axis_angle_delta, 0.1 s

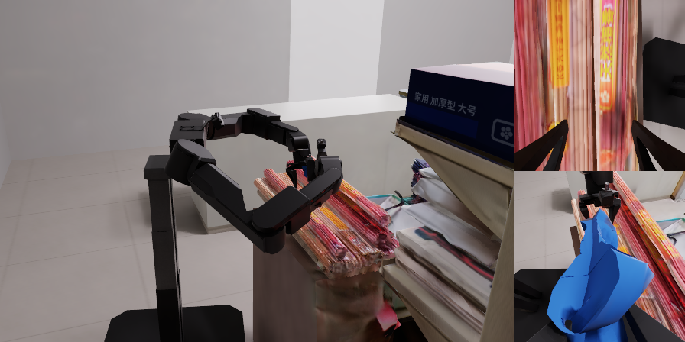R 543 -143 -52, 0 85 -52, 100 0 -1, 30. L 546 115 -183, 9 -34 -94, -97 -23 -1, 65. Base. Camera 204 -1620 516, 8 94 -34, 100 -9 0

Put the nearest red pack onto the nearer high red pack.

right position: 0.0 0.0 0.0; gripper: 0.0
left position: -0.6 -0.2 -0.5; rotation: -0.35 -0.94 -0.01 0.1; gripper: 6.6
base: 0.0 0.0 0.0
